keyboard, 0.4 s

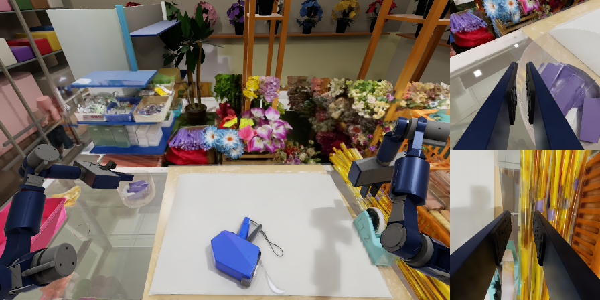R 490 565 521, 19 97 17, 98 -20 3, 25. L -389 572 624, 47 65 60, 81 -6 -58, 8. Base. Camera 659, -1 58 81, 100 2 0

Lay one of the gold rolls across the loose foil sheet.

R> d2 f10 w2 x1 L> f11 l1 x8
